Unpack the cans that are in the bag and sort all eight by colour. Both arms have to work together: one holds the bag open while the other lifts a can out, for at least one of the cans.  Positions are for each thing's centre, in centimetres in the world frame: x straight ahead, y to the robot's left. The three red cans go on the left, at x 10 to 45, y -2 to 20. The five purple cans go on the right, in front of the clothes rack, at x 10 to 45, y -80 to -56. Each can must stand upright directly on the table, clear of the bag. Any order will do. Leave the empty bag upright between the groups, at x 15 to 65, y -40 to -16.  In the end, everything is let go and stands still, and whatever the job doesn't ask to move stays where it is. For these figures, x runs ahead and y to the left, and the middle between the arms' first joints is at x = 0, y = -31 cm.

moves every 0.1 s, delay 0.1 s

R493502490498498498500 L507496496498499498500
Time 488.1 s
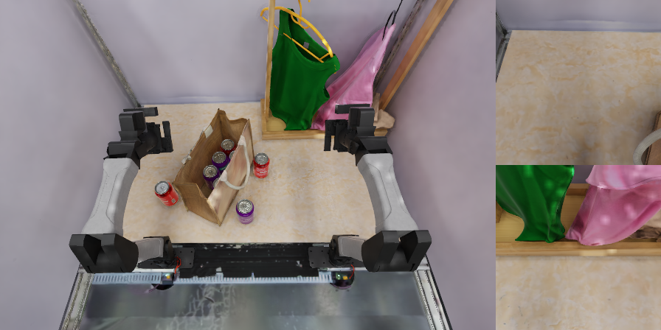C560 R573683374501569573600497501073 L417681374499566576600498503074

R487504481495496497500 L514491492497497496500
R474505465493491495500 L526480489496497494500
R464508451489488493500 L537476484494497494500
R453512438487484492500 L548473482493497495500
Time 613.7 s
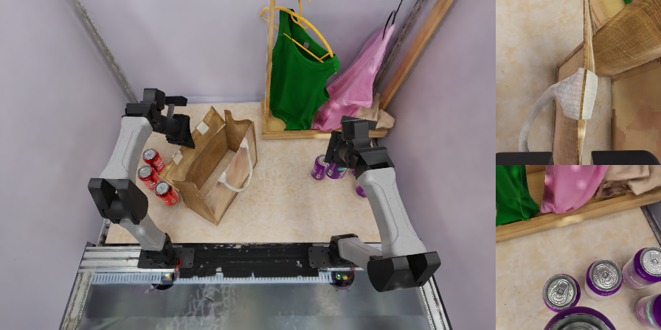C560 R574685357519575564596501471062 L444686376554578530582459459003

R543543504507516497490 L498503497
R535540504507512497490 L498503497
R523535505506507497490 L498503497
R515532504505504497490 L498503497
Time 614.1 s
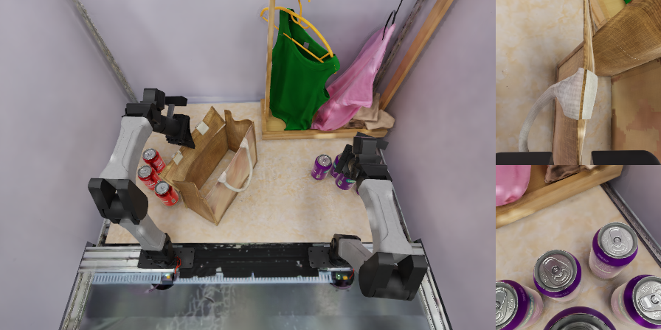C560 R587702354530575559589500454062 L444686376554578530582459459003

R508525505505501497490 L498503497
R506522505504500497490 L498503497
R505519501503500497490 L498503497
R505520498501500497490 L498503497
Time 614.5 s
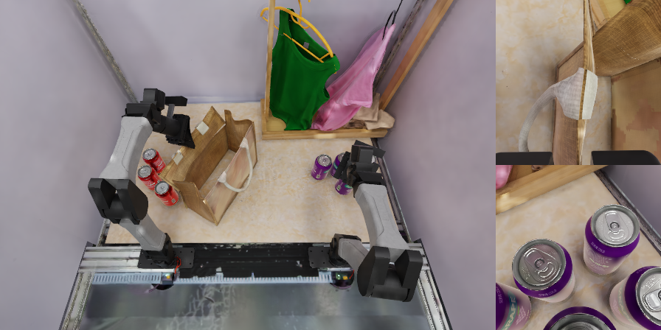C560 R588711354532575559588500452062 L444686376554578530582459459003

R505515498 L498503497
R505509498 L498503497
R505504500 L498503497
R505503500 L498503497
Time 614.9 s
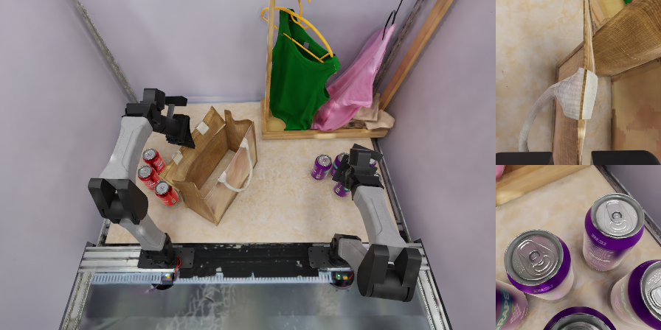C560 R588715354532575558588500452062 L444686376554578530582459459003

R505504499 L498503497
R505505498 L498503497
R505504498 L498503497
R505502498 L498503497
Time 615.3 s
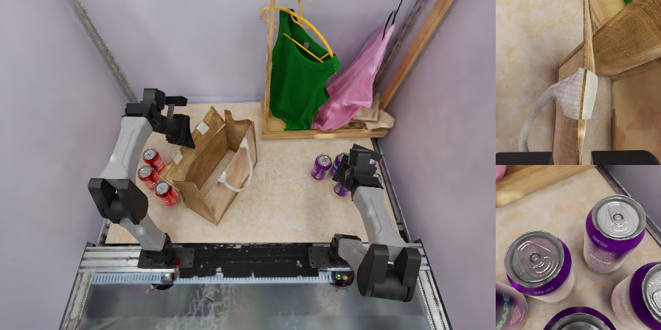C560 R588716354532574559588500453062 L444686376554578530582459459003

R504499500 L498503497
R503498501 L498503497
L498503497
L498503497
